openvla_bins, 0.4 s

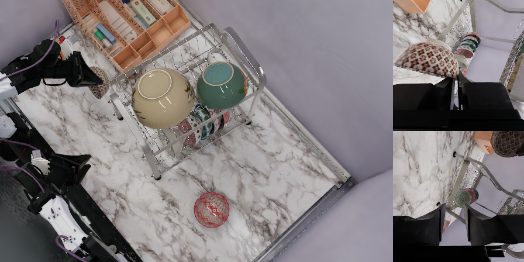R -360 100 1444, 31 -57 76, 17 -76 -63, 38. L -318 -165 1451, 81 -8 59, 55 -25 -80, 8. Camera 1592, 0 -25 -97

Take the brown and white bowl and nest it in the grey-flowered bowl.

128 128 128 128 128 128 115 122 169 138 97 113 139 0
